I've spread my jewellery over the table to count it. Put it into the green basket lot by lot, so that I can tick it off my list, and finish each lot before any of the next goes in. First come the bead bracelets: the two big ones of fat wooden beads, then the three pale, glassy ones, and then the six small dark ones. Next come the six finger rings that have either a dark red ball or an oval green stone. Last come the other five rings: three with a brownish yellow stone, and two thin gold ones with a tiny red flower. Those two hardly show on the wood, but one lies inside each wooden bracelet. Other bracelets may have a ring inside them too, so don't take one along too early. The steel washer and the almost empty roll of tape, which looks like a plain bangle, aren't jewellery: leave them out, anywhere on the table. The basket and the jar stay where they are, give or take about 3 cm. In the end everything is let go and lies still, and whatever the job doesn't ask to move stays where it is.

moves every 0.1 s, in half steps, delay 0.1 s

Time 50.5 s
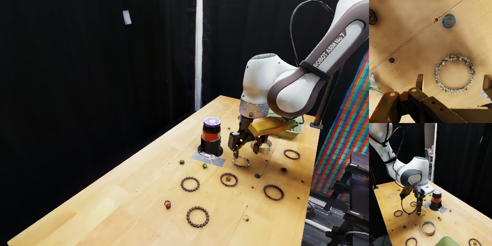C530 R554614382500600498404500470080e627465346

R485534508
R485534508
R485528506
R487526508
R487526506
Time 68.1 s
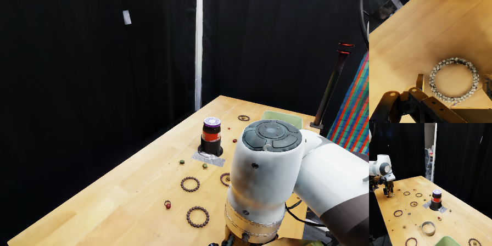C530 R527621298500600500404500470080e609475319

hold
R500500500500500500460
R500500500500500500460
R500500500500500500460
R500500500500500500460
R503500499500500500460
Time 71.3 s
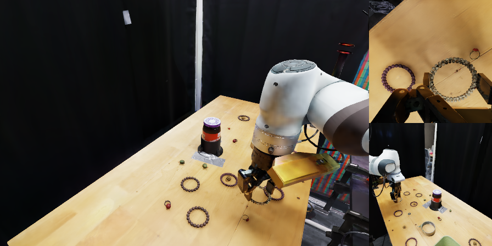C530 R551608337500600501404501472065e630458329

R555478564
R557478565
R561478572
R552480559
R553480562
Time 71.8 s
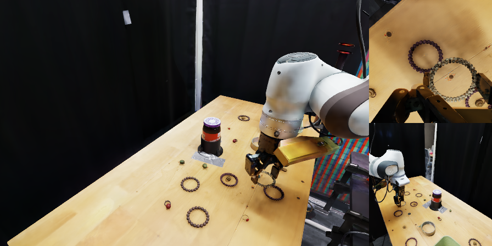C530 R560606352501600501404501472065e636456332

R555480564
R561480572
R552480559
R552480561
R553480564
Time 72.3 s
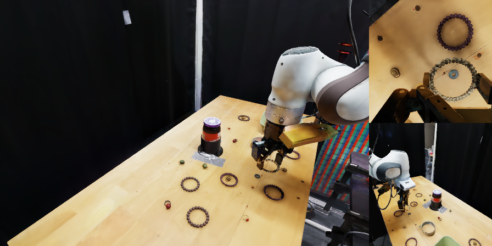C530 R567605363501600501404501472065e639454334

R559480572
R550482559
R552482561
R552482561
R557482569
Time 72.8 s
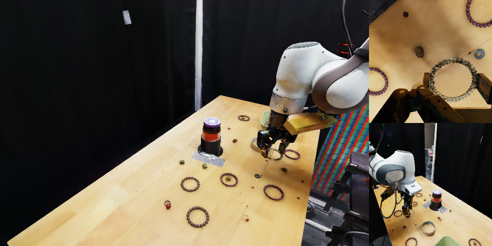C530 R575604375501600501404501472065e643453336

R549482556
R550482559
R552482559
R558480567
R549482556
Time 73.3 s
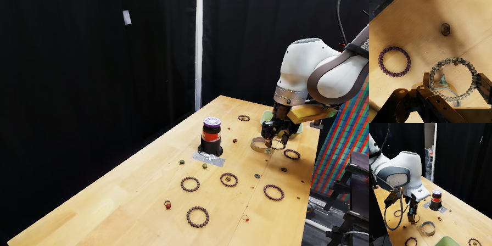C530 R584603388500600501404501472065e645453338

R550482559
R550480560496496501490
R553480570496496501490
R542480558496496501490
R543482560494496500490
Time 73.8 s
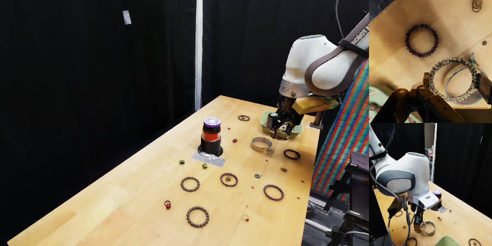C530 R593602401500600503404500472065e648453341

R545484561494496500490
R550486571492496499490
R542488558492496499490
R543492560492496498490
R543492562492496499490
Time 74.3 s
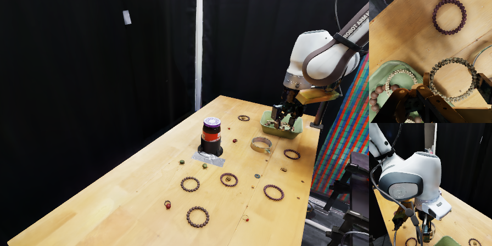C530 R601600413499600503404500472065e650453344

R548494572492496499490
R540494559494496500490
R541496562494496500490
R542496564492496499490
R546496572492496499490
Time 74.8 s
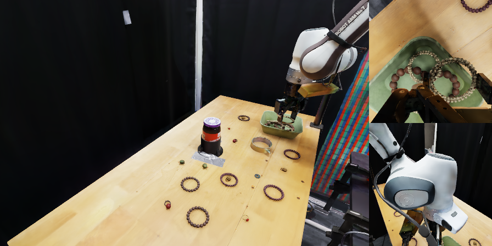C530 R610599427500600503404501472065e650455349

R539496561491496501490
R541506562491496501490
R541516562491496501490
R544520565491496501490
R538536557493496502490
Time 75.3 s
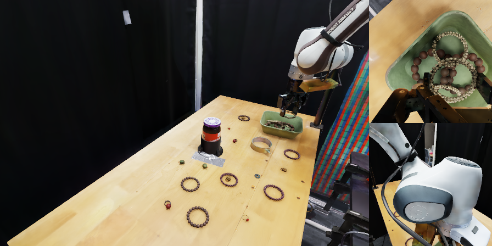C530 R618600438501600503404501472065e650457354

R530544543493496502490
R520546530493494502490
R508534520495494503490
R499530515496496505490
R497526510498496506490
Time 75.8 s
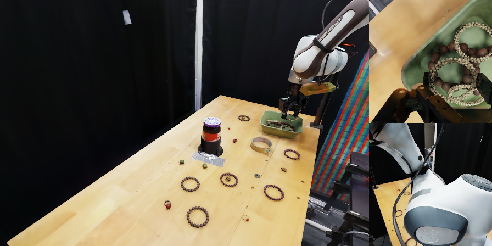C530 R623608443502600500404502472065e648462361

R496524507498496506490
R496522505498496506490
R496516505498496506490
R494516506498496506490
R494516504498496506490
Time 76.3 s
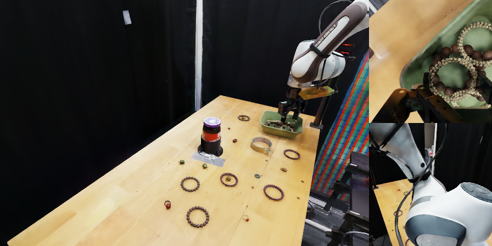C530 R623611442502600500404502471065e647464363

R494518504498496506490
R494516504498498506490
R494510506498498506490
R492506506498498506490
R492502506498496506490
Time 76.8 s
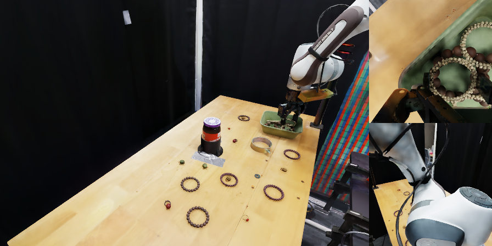C530 R623613442503600500404503471065e646465364

R492502504498498506490
R492502504498498506490
R494500504498498506490
R499500504
hold
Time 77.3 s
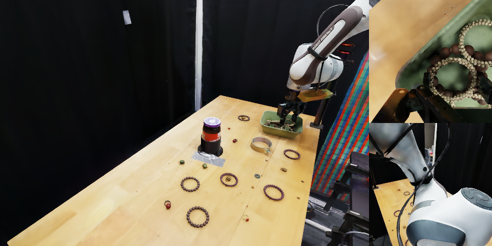C530 R622613443500600500404500471065e647465365

hold
hold
hold
hold
hold
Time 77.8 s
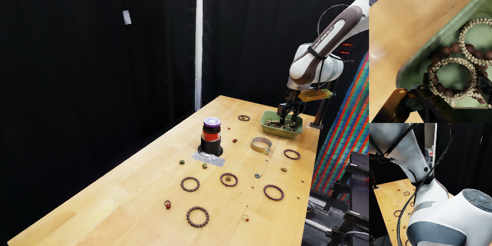C530 R622613443499600500405499470065e647465365

hold
R501498498500500500514
R501498498500500500509
R501482496500500500509
R502468494
R485440501
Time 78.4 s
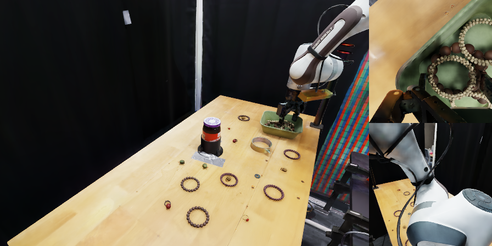C530 R622613443499600500405499470074e647465364

R470414507
R448418519
R432432526
R424454534497502495500
R443476526498504493500
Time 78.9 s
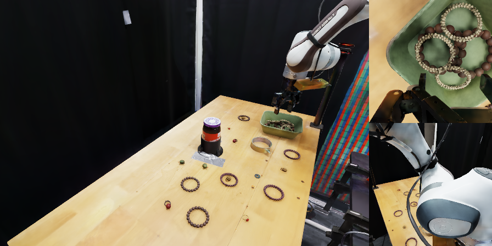C530 R612601448497600501405497469074e647463362

R443494532498504493500
R439506539496504492500
R429510548496504492500
R442510542498504493500
R439516545499504491500
